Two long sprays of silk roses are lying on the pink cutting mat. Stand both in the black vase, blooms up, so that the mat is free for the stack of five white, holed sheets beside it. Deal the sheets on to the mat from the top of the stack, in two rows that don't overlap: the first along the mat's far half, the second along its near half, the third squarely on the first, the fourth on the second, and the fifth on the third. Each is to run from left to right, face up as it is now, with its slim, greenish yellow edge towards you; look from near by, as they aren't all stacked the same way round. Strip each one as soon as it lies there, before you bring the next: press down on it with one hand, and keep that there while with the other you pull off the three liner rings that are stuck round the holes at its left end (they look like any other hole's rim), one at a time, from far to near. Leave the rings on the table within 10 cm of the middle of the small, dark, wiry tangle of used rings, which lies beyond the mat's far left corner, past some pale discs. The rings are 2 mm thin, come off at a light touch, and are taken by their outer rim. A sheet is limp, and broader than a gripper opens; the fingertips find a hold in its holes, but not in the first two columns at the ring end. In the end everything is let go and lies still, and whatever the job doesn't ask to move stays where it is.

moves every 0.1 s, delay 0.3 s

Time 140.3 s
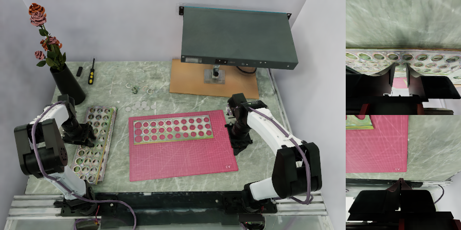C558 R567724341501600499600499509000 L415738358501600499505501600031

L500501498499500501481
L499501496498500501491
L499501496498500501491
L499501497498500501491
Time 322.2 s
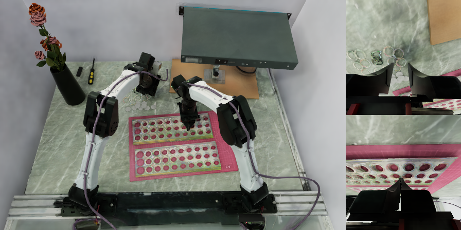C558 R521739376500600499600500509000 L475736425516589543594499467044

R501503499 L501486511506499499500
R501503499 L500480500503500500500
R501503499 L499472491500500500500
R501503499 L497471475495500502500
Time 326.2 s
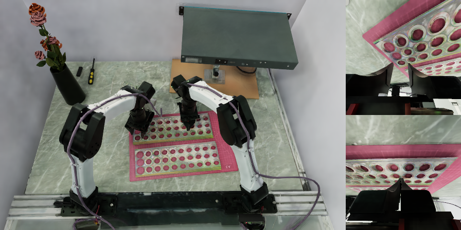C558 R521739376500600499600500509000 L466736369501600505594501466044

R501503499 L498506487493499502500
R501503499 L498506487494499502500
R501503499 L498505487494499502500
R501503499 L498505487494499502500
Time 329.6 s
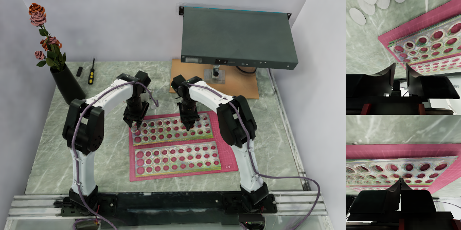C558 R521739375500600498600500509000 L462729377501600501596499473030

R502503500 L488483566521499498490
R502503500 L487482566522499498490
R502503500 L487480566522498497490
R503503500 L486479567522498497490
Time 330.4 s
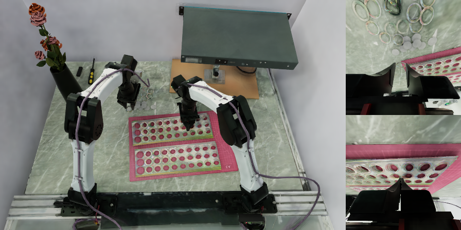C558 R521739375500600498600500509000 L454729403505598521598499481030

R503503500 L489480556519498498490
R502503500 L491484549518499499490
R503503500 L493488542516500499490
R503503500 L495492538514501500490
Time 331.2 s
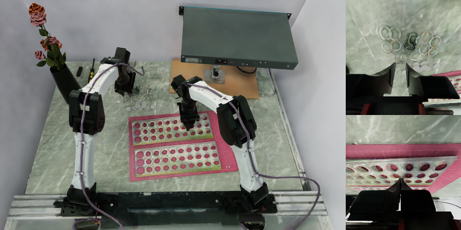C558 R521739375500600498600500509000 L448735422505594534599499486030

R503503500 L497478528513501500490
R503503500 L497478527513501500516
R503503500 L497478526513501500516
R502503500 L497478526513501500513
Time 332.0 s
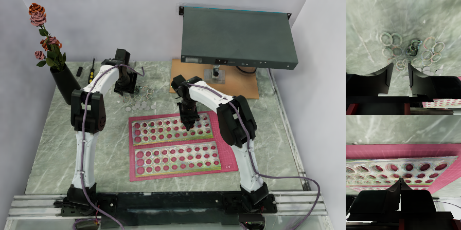C558 R521739375500600498600500509000 L447737426506593537599500485045

R503503500 L501481500
R502503500 L501472494501500500500
R502497500 L504467483498501501500
R502490500 L506461474496502501500
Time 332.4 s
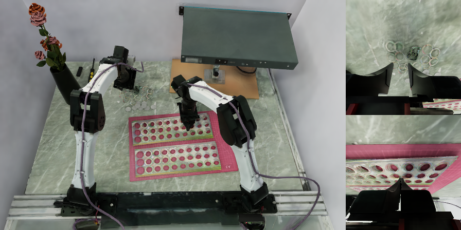C558 R521739375500600498600500509000 L447734430506590543599500485045

R503484500 L509463463493503501500
R503478500 L510467456491504502500
R509474499 L514474451489505502500
R514470500 L516483447486505503500
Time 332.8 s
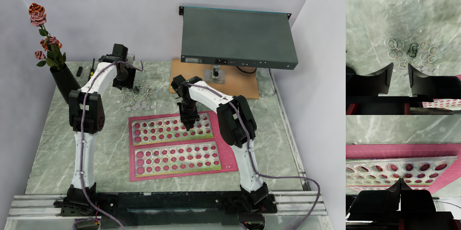C558 R521739375500600498600500509000 L447729428506591542599500485045

R526469498 L513492451486505503500
R537466495504500500500 L508497458487503503500
R548465493504500501500 L503499467490502502500
R553465496505500501500 L501499475492501501500
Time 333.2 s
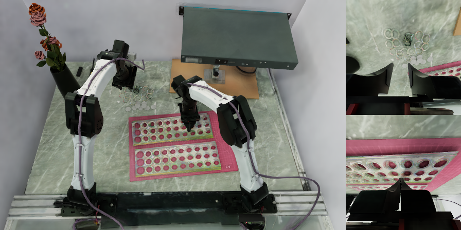C558 R522738373502600496600499510000 L450721420507593537598500481045

R540472501506499501500 L501497479494501501500
R538476499505497501500 L502496482495501501500
R539479497505496500500 L502495483496501501500
R535480498505497500500 L502495484496501501500
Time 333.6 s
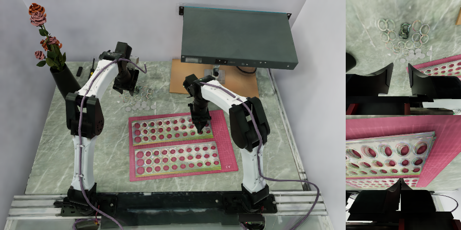C558 R534732370502600494600499507000 L451721415506595531598500480045

R539478499506498500500 L502496486497501500500
R538477501506498501500 L502497490
R536479498505497500500 L501500494
R534480499505497500500 L501502498
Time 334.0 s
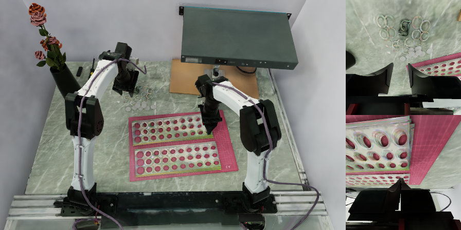C558 R545730367501600494600499507000 L451720412506595529598500479045

R530481498505497500500 L500503500
R526483498504497499500 L500503501
R523483499504497499500 L500503501
R520484500504497499500 L500502501
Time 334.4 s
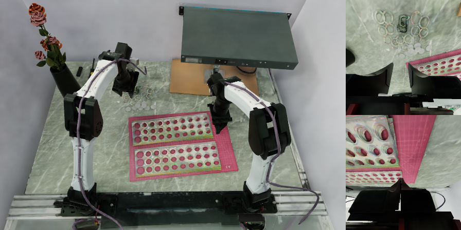C558 R553728366500600495600500507000 L451719410506596528598500479045

R518485498503498499500 L500502501
R518485498503498499500 L500502501
R518485498504499499500 L500502501
R518484498503499499500
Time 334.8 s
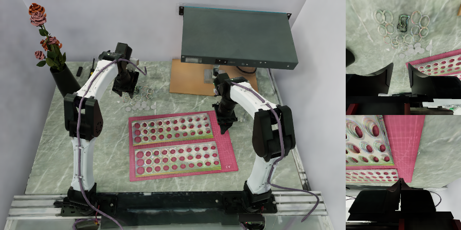C558 R557727365500600496600501508000 L451719410506596528598500479045

R516485498503499499500 L501500502
R513485500504498499500 L501500502
R511486499503498499500 L501500502
R510486499503498499500 L501500502
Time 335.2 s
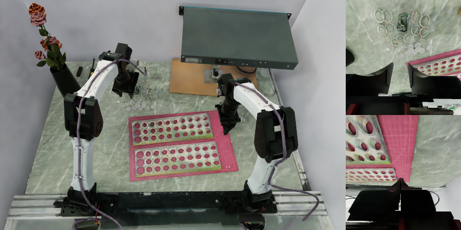C558 R560726365499600496600501508000 L451720410506596527598500479045

R509486499503499499500
R509486499503499499500
R509486499503500499500
R508488499503500499500
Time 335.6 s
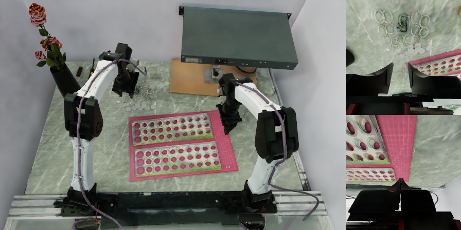C558 R561726365499600496600501509000 L451720410506596528598500479045

R506492499
R503497500
hold
hold
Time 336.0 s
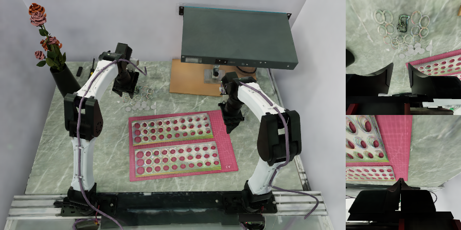C558 R562723365499600499600501509000 L451720410506596528598500479045

R499502501
R499502501
R499501502
R499501502
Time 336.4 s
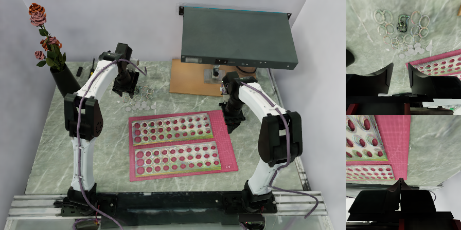C558 R563722364500600499600500510000 L451720410506596528598500479045

R499501502
R499501501
R499501501
R499501501
R499501502
R499501501
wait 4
R499500502500500500540
R499500502500500500540
R499500502500500500537
R500499501501500500507
hold
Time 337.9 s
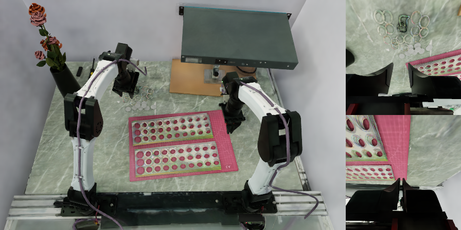C558 R563723364500600498600500510038 L451720410506596528598500479045

hold
hold
hold
hold
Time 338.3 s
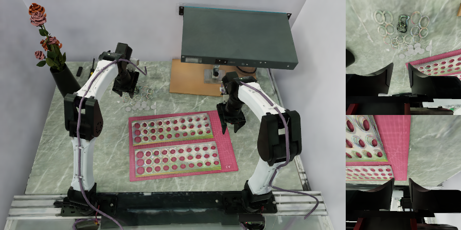C558 R563723365500600499600500510044 L451720411506596528598500479045

hold
hold
hold
hold
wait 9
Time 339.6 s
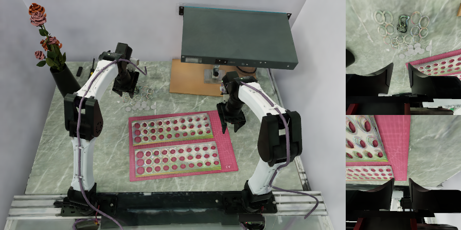C558 R563723365500600500600500510044 L451720411506596528598500479045

done
